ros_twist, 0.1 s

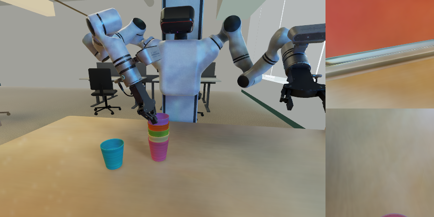R 367 -62 162, -6 44 -90, 97 -17 -15, 3. L 431 325 248, 81 -22 -55, -27 -96 -3, 64. Camera 835 38 341, -95 -15 -28, -15 99 0

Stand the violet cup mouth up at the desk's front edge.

right_twist: {linear: {x: 0.004, y: 0.007, z: 0.215}, angular: {x: 0.02, y: -0.02, z: 0.01}}
right_gripper: {position: 0.000}
left_twist: {linear: {x: 0.000, y: 0.000, z: 0.000}, angular: {x: 0.00, y: 0.00, z: 0.00}}
left_gripper: {position: 0.064}
